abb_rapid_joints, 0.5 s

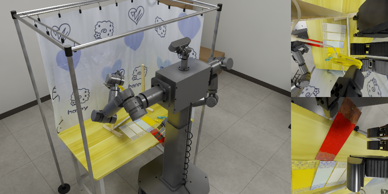R joints -108 102 -119 75 76 -66 35, 155 -16 57, 26 18 -95, -26 -94 -24, 85, tips -59 -46 148, -84 -142 146, -61 -162 144, -6 -90 62. L joints -128 -76 -62 113 -8 -80 122, 501 132 404, -34 -68 -65, 75 22 -63, 0, tips -58 103 101, -54 107 107, -26 118 110, -11 105 32. Camera -910 1076 1458, 63 -53 -56, -65 -76 0
T_ROB_R: MoveAbsJ [-107.9,101.7,-119.3,74.9,75.6,-65.7,34.9], vmax, fine, tool0;
T_ROB_R: g_MoveTo 85.1;
T_ROB_R: Set_thumb [-59.2,-45.5,147.7];
T_ROB_R: Set_index [-84.5,-142.2,146.0];
T_ROB_R: Set_middle [-60.5,-161.9,143.7];
T_ROB_R: Set_ring [-6.0,-89.6,61.7];
T_ROB_L: MoveAbsJ [-127.8,-76.3,-62.2,113.3,-8.2,-80.1,122.4], vmax, fine, tool0;
T_ROB_L: g_MoveTo 0.0;
T_ROB_L: Set_thumb [-57.8,103.2,100.8];
T_ROB_L: Set_index [-54.4,107.5,107.5];
T_ROB_L: Set_middle [-26.1,117.5,109.8];
T_ROB_L: Set_ring [-11.2,105.0,31.9];

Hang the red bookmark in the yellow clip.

T_ROB_R: MoveAbsJ [-106.8,102.2,-118.0,70.8,76.7,-65.9,31.5], vmax, fine, tool0;
T_ROB_R: g_MoveTo 86.9;
T_ROB_R: Set_thumb [-59.0,-46.3,147.3];
T_ROB_R: Set_index [-84.3,-141.9,145.9];
T_ROB_R: Set_middle [-60.5,-161.7,143.7];
T_ROB_R: Set_ring [-6.1,-89.4,60.9];
T_ROB_L: Set_thumb [-57.7,103.4,100.6];
T_ROB_L: Set_index [-54.4,107.6,107.6];
T_ROB_L: Set_middle [-26.1,117.6,109.9];
T_ROB_L: Set_ring [-11.2,104.9,32.2];
